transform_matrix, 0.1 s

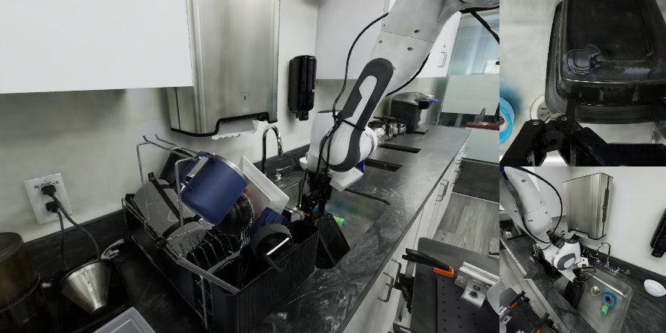R 479 -147 36, 5 -2 -100, 19 98 -1, 75. Camera 241 564 472, 54 -77 -34, -82 -57 -1
matrix: -0.980 0.193 0.050 0.479 0.192 0.981 -0.021 -0.147 -0.053 -0.011 -0.999 0.036; gripper: 0.075

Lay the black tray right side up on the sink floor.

matrix: -0.984 0.165 0.074 0.450 0.164 0.986 -0.013 -0.141 -0.075 0.000 -0.997 0.048
